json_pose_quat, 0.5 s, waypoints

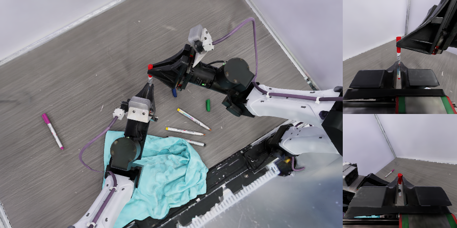R 366 -77 220, 73 66 15, 67 -66 -36, 13. L 346 -45 168, 71 -70 8, -70 -71 0, 9. Camera 157 2 752, 16 -10 -98, -53 -85 0
{"right": {"position": [0.366, -0.077, 0.220], "rotation": [0.397, -0.642, -0.119, -0.645], "gripper": 0.013}, "left": {"position": [0.346, -0.045, 0.168], "rotation": [0.279, 0.627, -0.257, 0.681], "gripper": 0.009}}

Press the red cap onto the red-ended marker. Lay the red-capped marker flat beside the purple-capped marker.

{"right": {"position": [0.355, -0.073, 0.184], "rotation": [0.397, -0.666, -0.118, -0.621], "gripper": 0.000}, "left": {"position": [0.346, -0.044, 0.197], "rotation": [0.284, 0.607, -0.252, 0.699], "gripper": 0.000}}
